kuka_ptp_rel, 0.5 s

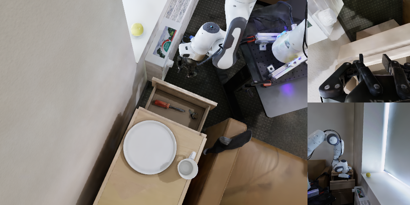R joints -43 46 28 -137 -3 192 -52, 529 -54 178, 33 22 -92, -48 87 3, 46. Camera 797 292 1451, -5 -18 -98, -96 29 0

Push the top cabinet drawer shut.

PTP_REL {A1 4.63, A2 13.36, A3 -3.64, A4 10.14, A5 -0.19, A6 3.60, A7 -2.21}
GRIP(45.8)
